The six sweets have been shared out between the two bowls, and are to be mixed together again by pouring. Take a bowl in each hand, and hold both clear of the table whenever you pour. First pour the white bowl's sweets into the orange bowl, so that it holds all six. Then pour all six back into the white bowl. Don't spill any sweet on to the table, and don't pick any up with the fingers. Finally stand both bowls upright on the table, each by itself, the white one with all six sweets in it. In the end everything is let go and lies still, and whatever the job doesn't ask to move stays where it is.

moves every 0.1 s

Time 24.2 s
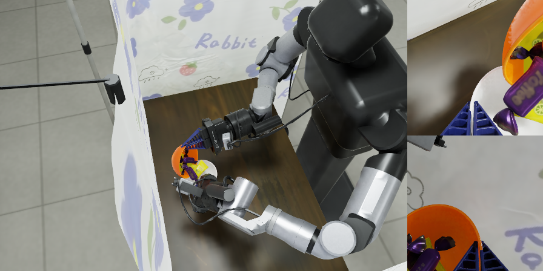C558 R479749391412499452471421554004e563751484 L486783371451573548535466587005e576716310

R508497495505498510497 L500500501502501504496
R508499496505499509497 L499498500503501506496
R508498496505499509497 L499499499503500506496
R509498495505499510497 L498499500503500506496
R509499496505499510497 L499499500503501506496
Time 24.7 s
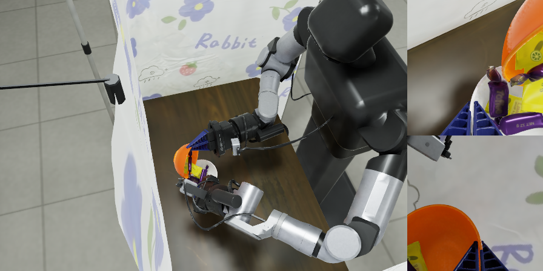C558 R483747388415487449486412546004e564752484 L485782372444565551539466586005e580719308

R510500496505499509497 L499499499503501506496
R510500496505500510497 L498499499503501505496
R509500497505500510497 L499499500502500504496
R509500496505500510497 L498499499501500504496
R509500496505500511497 L499499500501501503496
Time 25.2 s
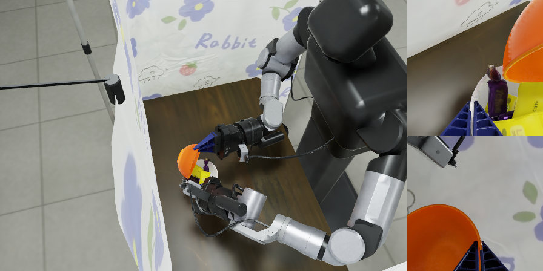C558 R489745386419475447504408538004e564752483 L485782372440559554543466584005e583721308

R509502495505500510497 L498498499502500503496
R509502496505501510497 L498499499502500503496
R510501496505501511497 L499500500
R509502495504501510497 L499499500501500502496
R507503496504501509497 L499498500
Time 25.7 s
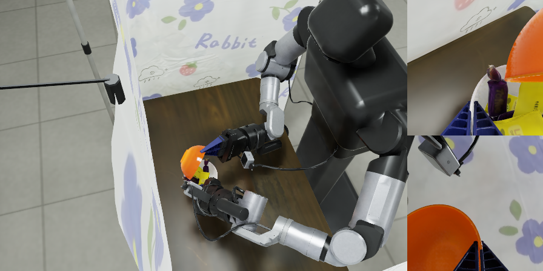C558 R494746384425464445522407530004e563752481 L484782372438556555544466583005e585723308

R506502497503501507497
R502501499502501503497
R502501498502500503497
R503501498502501505497 L499500500500501501496
R504502499502501506497
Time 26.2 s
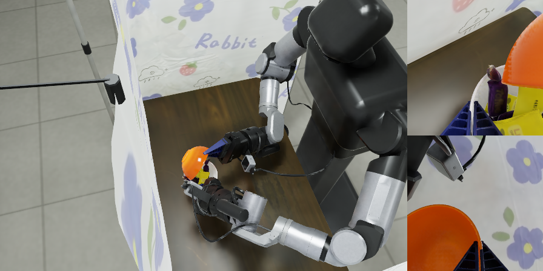C558 R496746383427460444530408526004e562752479 L484781372438555556545467583005e585723308

R505502498502501505497
R503502498502501504497
R501500499
hold
hold
